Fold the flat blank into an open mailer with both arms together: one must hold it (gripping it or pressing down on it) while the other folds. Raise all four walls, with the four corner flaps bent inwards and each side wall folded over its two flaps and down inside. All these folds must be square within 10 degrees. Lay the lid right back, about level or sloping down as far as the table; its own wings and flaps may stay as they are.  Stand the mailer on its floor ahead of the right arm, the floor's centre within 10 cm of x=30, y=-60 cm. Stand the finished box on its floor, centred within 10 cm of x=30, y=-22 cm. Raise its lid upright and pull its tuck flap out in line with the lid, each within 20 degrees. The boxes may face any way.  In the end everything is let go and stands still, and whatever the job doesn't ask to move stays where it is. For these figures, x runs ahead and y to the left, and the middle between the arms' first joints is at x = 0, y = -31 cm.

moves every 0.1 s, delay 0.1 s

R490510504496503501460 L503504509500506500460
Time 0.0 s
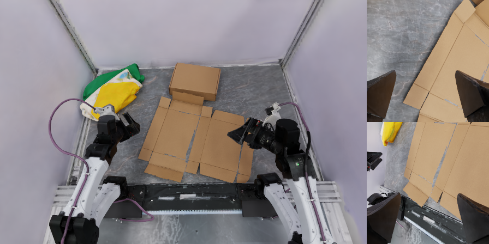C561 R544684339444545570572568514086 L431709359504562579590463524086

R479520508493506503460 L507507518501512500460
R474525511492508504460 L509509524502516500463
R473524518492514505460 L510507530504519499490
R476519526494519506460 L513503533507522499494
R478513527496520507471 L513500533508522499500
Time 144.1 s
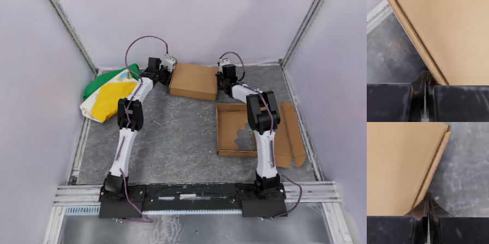C561 R541737444484559579598500520000 L474743456555560558573499431000

R492500498 L508489496
R492500498 L508490498
R493500499 L509490500502502499500
R493500499 L508491500502502499500
R493500499 L508492500502502499500
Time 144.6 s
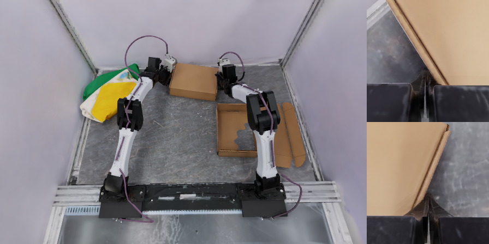C561 R541737444484559579598500520000 L474742455555562557573498432000

R493500499 L508492501502502499500
R493500499 L508493501502502499500
R494500499 L507493501502502499500
R494500499 L507495501
R494500499 L507498499
R494500499 L506499499
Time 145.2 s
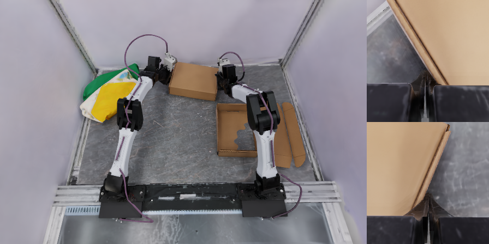C561 R541737444484559579598500520000 L474740456555561558573499432000

R494500499 L506500498
R494500499 L505500499
R494500499 L505501498
R494500499 L505501498
R494500499 L505501498
R494500499 L505501499
R494500499 L505501499
R494500499 L505501499
R494500499 L505501498
R494500499 L505502498
R494500499 L505502498
R492500498500496500500 L502503492
R489500496500494500500 L499502486
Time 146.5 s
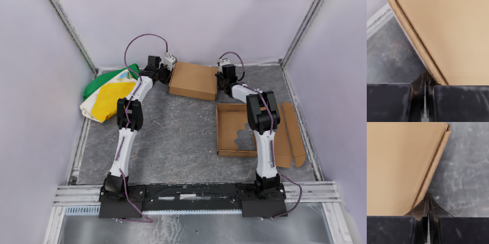C561 R541737444484559579598500520000 L474739456555560558573499432000

R483500492499490500500 L492503473498501500500
R477500489499485500500 L486500465499500501500
R477500488499485500500 L487499473
R472499485498482501500 L484498474502500500500
R470499482498481501500 L482498476503500500500
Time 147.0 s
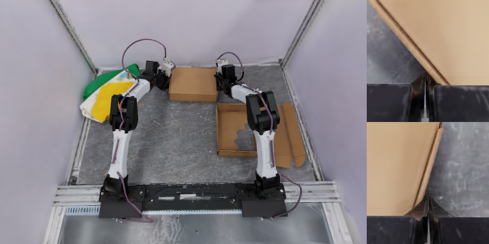C561 R539737443480560578597499526000 L471740443553565554573497432000

R471499482497482501500 L484500478
R469499480497482501500 L481498475502500499500
R468499478496482501500 L479498473502499499500
R470498478496483502500 L481499477
R468498476495482502500 L480497474502499499500
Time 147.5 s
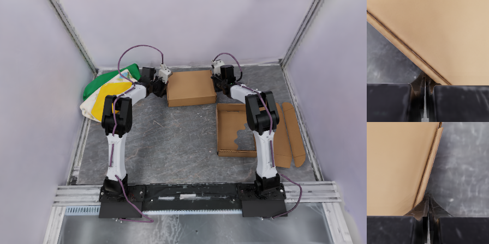C561 R534738441469560574592497540000 L466740431551567553574498432000

R467497475495481501500 L481498473502498499500
R470497476495483501500 L483499477502498498500
R468497474495482501500 L481498475503497498500
R467496474495481501500 L480498475503496498500
R470495475495483501500 L482499479503497498500
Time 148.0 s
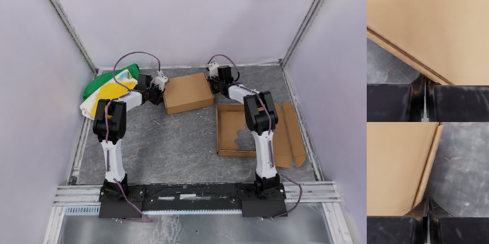C561 R527738437460562567585498553000 L462739417549570552574498433000

R469495474495482501500 L480497478503496498500
R469494474495482501500 L479497478504495499500
R471494476495483501500 L480498482504495498500
R470494475496482501500 L481497480504494499500
R471494475496481501500 L482497480504493499500
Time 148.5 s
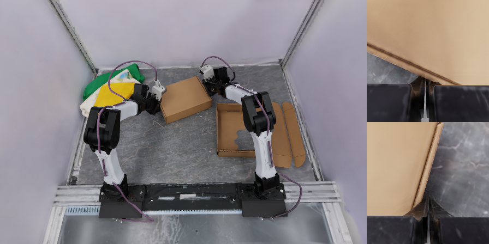C561 R520738432451564559575498566000 L458739402547572550575497434000

R474494477496483501500 L484499484504493499500
R473494477496482501500 L484498481504493499500
R473495477496481500500 L484498481505492500500
R476498476496483501500 L484500485504492500500
R475501474495482500500 L483500482504491501500
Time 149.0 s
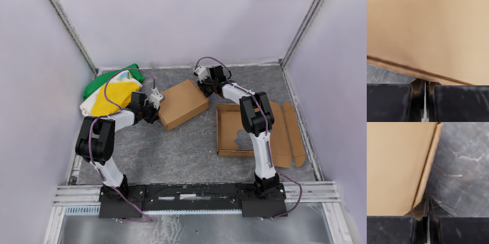C561 R512736428442565550563497577000 L457738388547573549575496434000

R476503472494482499500 L481500482504490501500
R479504474494484499500 L482502485504490501500
R478504472494483499500 L483501484504489501500
R481505470493482498500 L484501484504488502500
R485506472492484499500 L485501488503488502500
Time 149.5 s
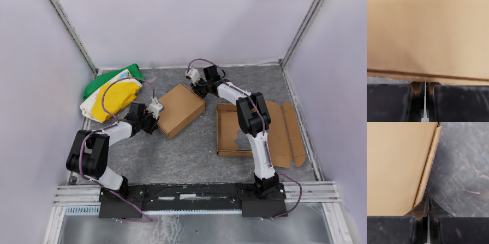C561 R503735424435566539549496587000 L457737374546575548576495435000

R484507469492483498500 L484501485503487502500
R485508467492483497500 L482501485503485503500
R489509469492486497500 L481503489503486503500
R487508468492484496500 L482504485503485504500
R488508467492483496500 L482505484502484504500
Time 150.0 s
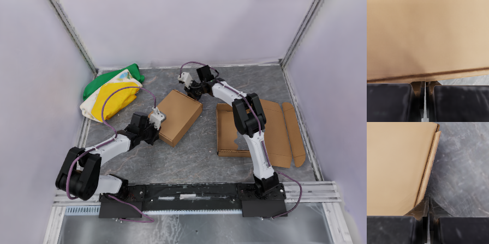C561 R495735418430567527532495595000 L459736359545576547576495436000

R492508470491485496500 L481506490503484505500
R493508466492484496500 L480507488502483506500
R497510466491485495500 L478508490501481507500
R499510466491486495500 L478510491501481507500
R499510468491487495500 L476511493500480508500
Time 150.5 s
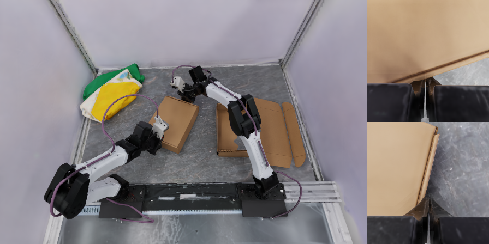C561 R486734411428568515514494599000 L464734346547575546575493435000

R504510471491488495500 L472514499500479509500
R508510474491490495500 L470516503500479510500
R510510477491492495500 L469516506501479510500
R514511479491494495500 L468516510502479510500
R515511482491496494500 L468516512502480510500
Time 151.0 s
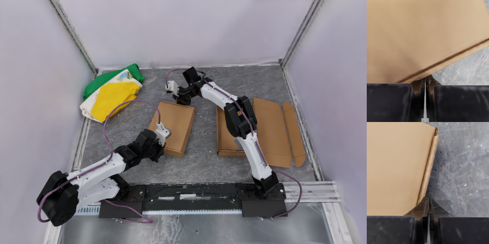C561 R480734405427569505501494600000 L467733338547576545576491436000

R516512483491496494500 L468516513502480510500
R516513484491496494500 L468516513502481511500
R516513484491496494500 L469516512503481511500
R518513485492497494500 L469516513503482511500
R520513487492499494500 L468516516503482511500
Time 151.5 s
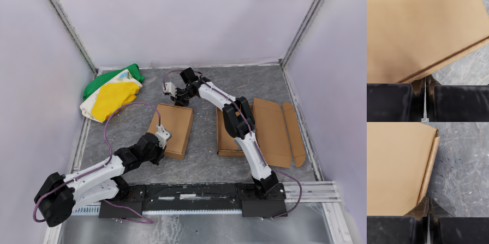C561 R478733403427569500495494600000 L467733335546577545578491438000

R522513489492500494500 L467516519503482511500
R524513491492501494500 L466517520503482511500
R524513491492501493500 L467516520503483511500
R524513491492501493500 L467516521503483511500
R523513492492501494500 L467516521503483511500
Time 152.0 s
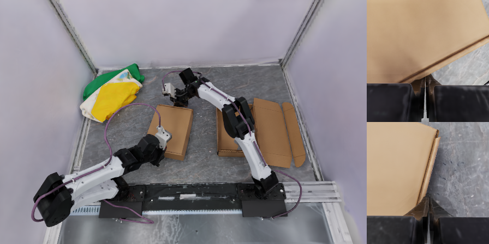C561 R477733402427569499493494600000 L467733334545577545578491438000

R522512493492502494500 L469514520504484510500
R520511493493502495500 L474510520504485509500
R514509494495502495500 L482504517505489506500
R508507495497501497500 L491499513505493503500
R503504497 L496496510505496501500
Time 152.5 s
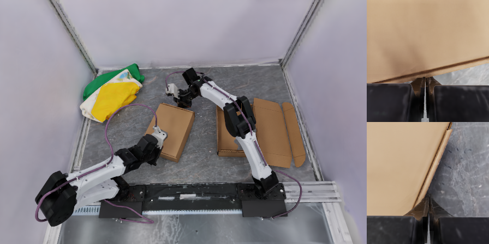C561 R482736401430571496494500600000 L460738336533581549585497448000

R500503497 L499496507504498501500
R499502497 L501496506503499500500
R498502497 L503496504
R498501497 L504496503
R498501497 L505496503
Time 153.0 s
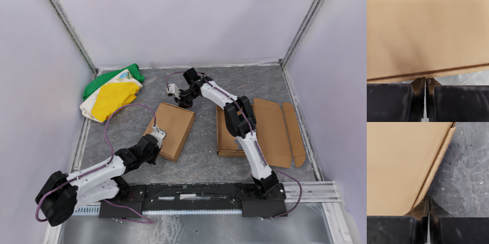C561 R483736401430572496495501600000 L458738338528580552587501451000

R498501497 L505496502
R498501497 L505496502
R498500497 L505496502
R497499497 L505497502
R497499497 L505496502
R497499497 L505497502
R498499497 L504497502
R501496505 L499490490
R504493512 L493482478
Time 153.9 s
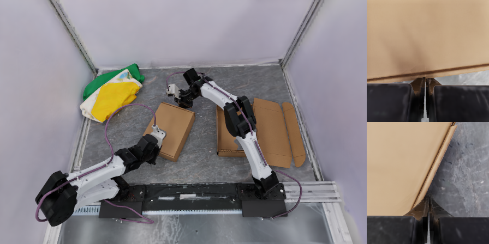C561 R484737401431572496495501600000 L458738338528580553587501451000

R504492512 L492483478
R504490519 L480480482500505499500
R505488525504500503500 L465485487497508503500
R506485532505500504500 L455483489496513505500
R506485533507501504500 L466490484495514506500
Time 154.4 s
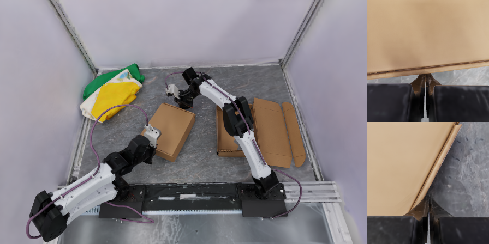C561 R485737399434575489493508599000 L455726339536570562587499451000

R510480531506507503500 L473497482493522506500
R516475529505514501500 L476509480489528506500
R517471532505517501500 L474512481487528505500
R519465533505521500500 L480512491489530502500
R520455537507524499500 L497515494489537498500
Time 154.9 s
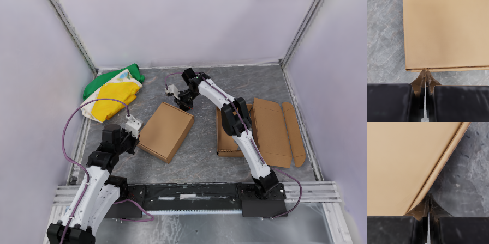C561 R485739396436576484498519598000 L439716348537565567584508446000

R521450538509524499500 L505518495488536495500
R522448539509525499500 L504516500490534492500
R523450538509526499500 L506511504493533490500
R523454538509525498500 L507504504495530489500
R525457536508527497500 L510509506494530487500
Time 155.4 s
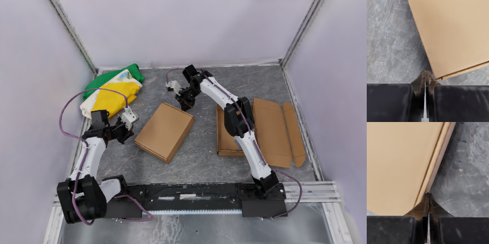C561 R488732395440579490518525595000 L431720360552569551564509423000

R526456536507528497500 L514513504492530486500
R524458536508526498500 L517512497491526486500
R524459534509525498500 L525518493490524485500
R525461532509525498500 L533521489489522484500
R525463531509525498500 L537524489488521483500
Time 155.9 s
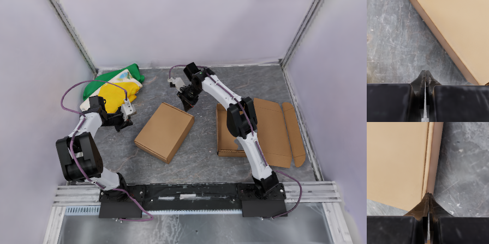C561 R492727393446584495539530587000 L428725375565566538541512409000

R525464530509526498500 L540528491486520483500
R524466529510526498500 L543527491487521483500
R523468527509526498500 L543524494488520483500
R524470525509528497500 L536513486488515484500
R523470523509530497500 L529504475487509486500
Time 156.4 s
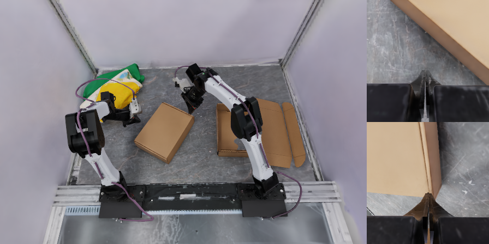C561 R498725388454589498559533573000 L435738385574563523521511403000

R524472519508532496500 L523494466486505487500
R523472520509533496500 L521491465485504487500
R522472521509534496500 L521491465485503487500
R522474521509534496500 L520491465484503488500
R522476520508535495500 L519492466484502488500
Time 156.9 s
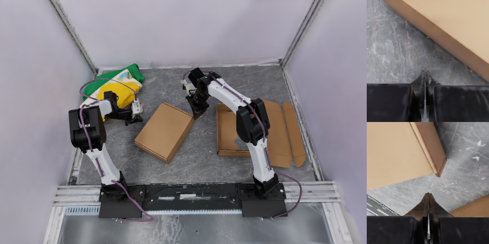C561 R504724380465594499581530550000 L437739387577561521516513402000

R522478518507535495500 L516494467484502490500
R519480515506535494500 L513495469485501492500
R517483513506534494500 L509498473486500495500
R512486510506534494500 L506499476488500497500
R509489507506534494500 L503501480489500498500
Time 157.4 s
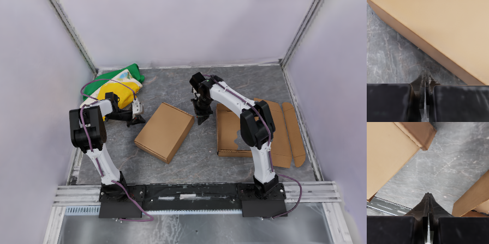C561 R509724372477597499595523520000 L441737383582555516515506401000

R504491506506534494500 L501501483491500499500
R499493506506535494500 L500501488494500500500
R495495507506535494500 L499501493496500500500
R494498507506535494500 L499501497
R498494517508528496500 L498500500
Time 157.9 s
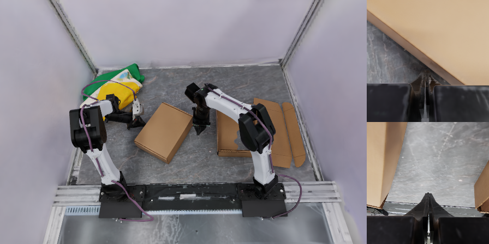C561 R507727359489599493599510489000 L442738378583555511515497401000

R497497522510524498500 L498500502
R496499527512520499500 L498500503
R496502527512517500500 L499500503
R493503530513513501500 L499500502
R493503535515510503500 L499500502
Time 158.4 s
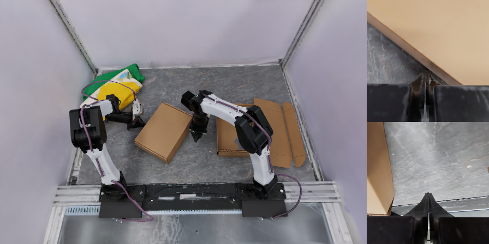C561 R506731352496599488595500470000 L442738378583555510515496401000

R493503539515508503500 L499500503
R494504540515507503500 L499500502
R494504540515506503500 L499500502
R494506540514506503500 L499500502
R495509539514506502500 L499500502
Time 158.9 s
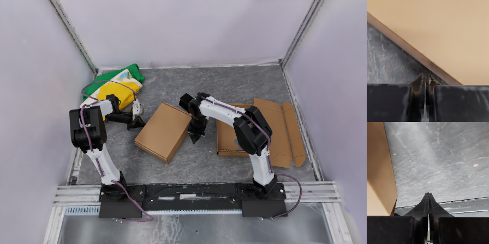C561 R504732351495599489594501467000 L442738378583555510514496401000

R496508539513506502500 L499500502
R498507538513506501500 L499500502
R499504538513505501500
R500502539513505502500
R500502539513505502500
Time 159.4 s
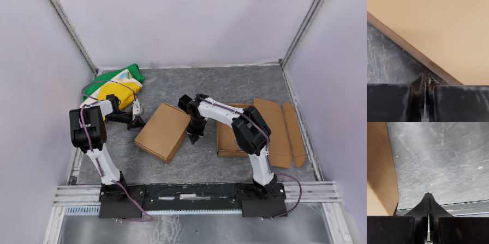C561 R503734351495599490594502467000 L442738378583555510514497401000

R500502539513505502500
R499502536512505502500
R500500531510504501500
R498498523508503502500
R495496514506501502500
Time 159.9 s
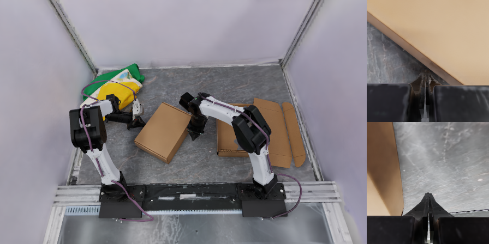C561 R503735358495600498593504464000 L442738378583555511514497401000

R494496506503500502500
R496496502
R498496499
R499498497
R500499496
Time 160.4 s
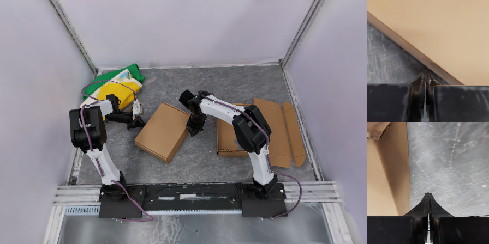C561 R502734362493600502593507463000 L442738378583555511514497401000

R501499497
R501499497
R501500497
R501500497
R501500498
R500500498
hold
R500500498
hold
R491500497500504500500 L505501501500503500500
R484500495500507500500 L509502503500506500500
R483500495500507500500 L510503503500507500500
R480500495500507500500 L512507498498508500500
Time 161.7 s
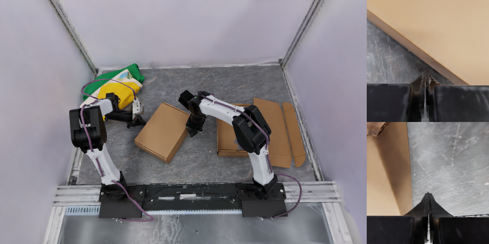C561 R500734361492600502591508460000 L442736381583555511513501401000

R482502496500507499500 L511513493494507500500
R485504497500507499500 L510514491493506500500
R487504497500506499500 L508512492494506500500
R488504497500505498500 L508511492494505499500
R489504500500504498500 L508511491494504499500
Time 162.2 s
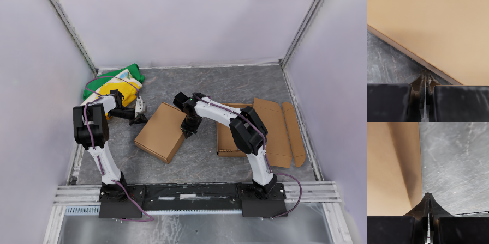C561 R495733359492600503588509454000 L445736382583556506505503400000

R490504502 L508511489494503499500
R493505502 L508511488494502499500
R494504503 L508511488494501499500
R496504502 L507511488494501499500
R497504501 L506511488494500499500
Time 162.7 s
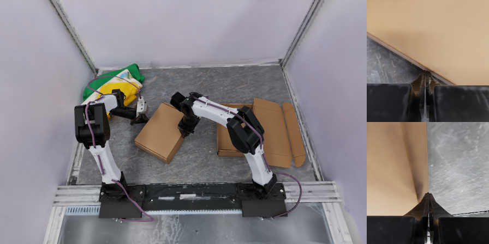C561 R492733360492600502587508451000 L447736382583556504502503400000

R498504500 L504511489494500499500
R498504500 L504511489494500499500
R498504500 L503510489494500499500
R499504500 L503510489494500499500
R499503501 L503509490494500499500
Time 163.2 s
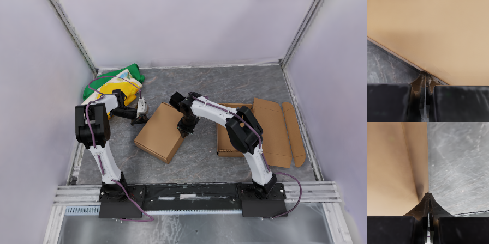C561 R491734360493600502587507451000 L447736382583556503502503400000

L503508492495500499500
R500500502 L502506495496499500500
L501504496497499500500
L501501498
hold
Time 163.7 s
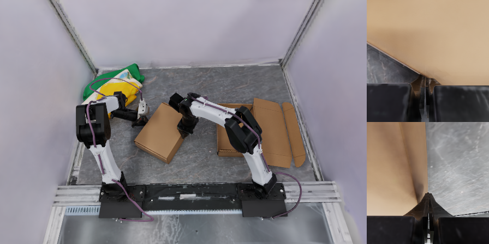C561 R492734359494600502587506451000 L448739380583556501502499400000

hold
L501497499
L500495499
L500493500500499500500
L500490500
L500487500500498500500
L499483500501497500500
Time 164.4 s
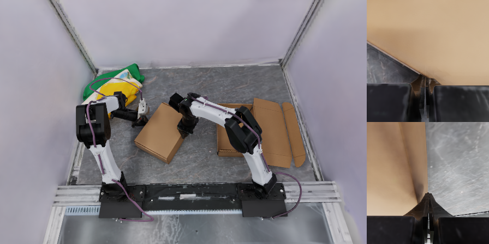C561 R492734359495600502587506451000 L448739380583556501503497400000

L499479501501497500500
L499475501502496500500
L499469502503496499500
L499465502503495499500
L500462502503495499500
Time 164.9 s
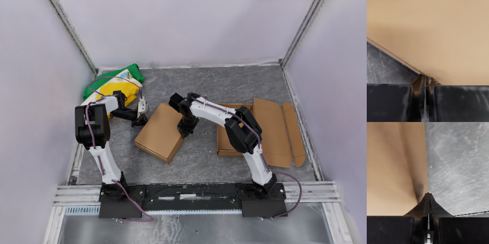C561 R492734359495600502587506451000 L448736379583556503507495400000

L500462501503494499500
L501462500502494499500
L502463499503494499500
L503464499503494499500
L504465498503494499500
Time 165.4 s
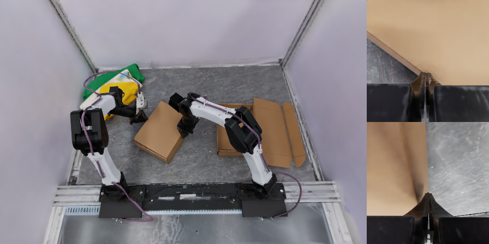C561 R492734360494600503587506451000 L448727380582557509513496401000

L505465498503494499500
L506466498503495499500
L507466498503495499500
L508467497503495499500
L509467497503495499500
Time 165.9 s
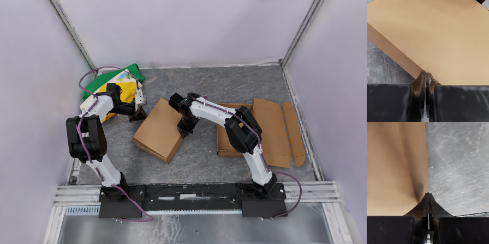C561 R492734360494600503587506451000 L448719379581557514520496402000

L510467496503495499500
L511468496503495499500
L512470494502495499500
L512470494503495499500
L513470494502495499500
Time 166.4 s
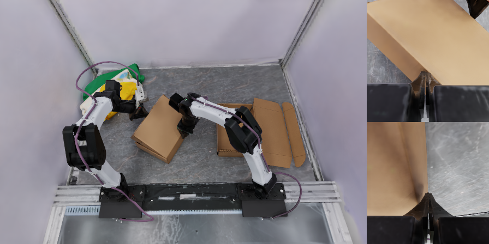C561 R492734360494600502587506451000 L451711378580557519527496404000

L510476495502496498500
L508482496502498498500
L505488498502499498500
L504491499503500499500
L504491498503501499500
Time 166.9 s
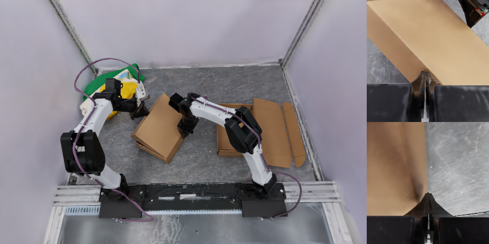C561 R492734359495600502587506451000 L453707377579558523531495405000

L504491498503501499500
L504491498503501499500
L504492499503501499500
L502495500
L501498500
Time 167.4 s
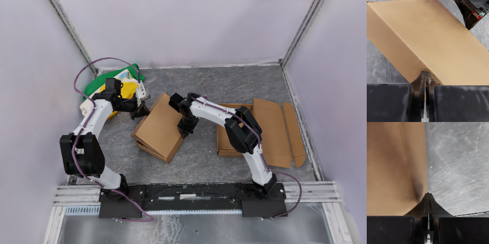C561 R492734359495600502587506451000 L454705377579557523530497405000

hold
hold
L501501500
L502502499
L503501498
L504498497
